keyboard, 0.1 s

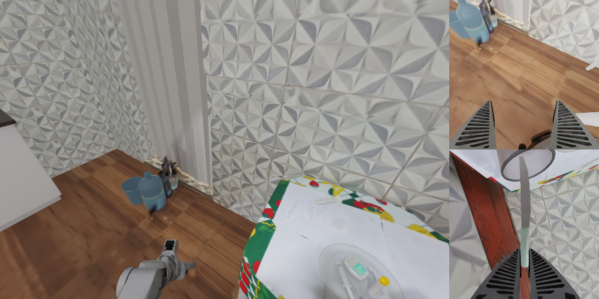R 603 461 115, 66 -3 75, -73 -27 63, 15. L -194 844 396, 2 86 51, 100 -2 -1, 119. Base. Camera 692, 0 54 84, 100 0 0

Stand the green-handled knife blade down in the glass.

R> a1 f5 x15
